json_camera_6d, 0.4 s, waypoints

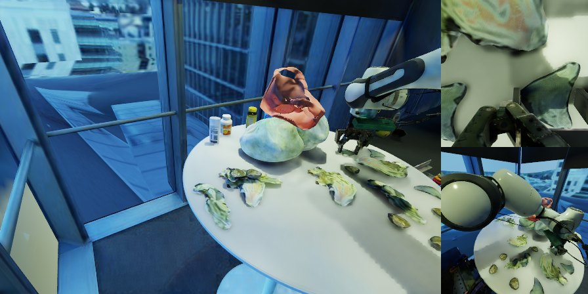R 549 20 922, -4 87 49, -99 -11 11, 63. Camera 444, 5 -87 -48
{"arm": {"position": [0.549, 0.020, 0.922], "rotation": [-0.145, 0.476, -0.868, -0.988, -0.108, 0.106], "gripper": 0.063}}

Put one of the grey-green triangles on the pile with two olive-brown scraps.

{"arm": {"position": [0.542, -0.037, 0.870], "rotation": [-0.107, 0.479, -0.871, -0.993, -0.091, 0.072], "gripper": 0.063}}
